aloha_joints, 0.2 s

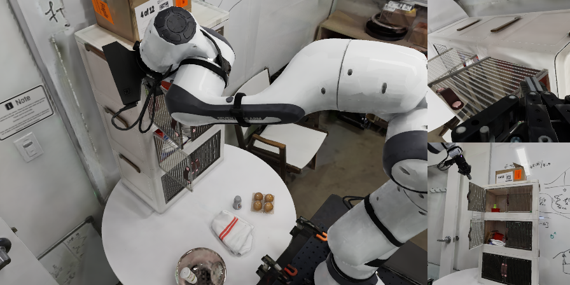R joints -17 -11 33 -112 -23 137 138, 633 142 844, 63 -18 -76, 71 -25 65, 1. Camera 5 539 1357, 48 -50 -72, -72 -69 0
[-0.297, -0.195, 0.573, -1.956, -0.403, 2.392, 2.405, 0.01]

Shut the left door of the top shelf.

[-0.309, -0.220, 0.632, -2.036, -0.506, 2.356, 2.483, 0.01]
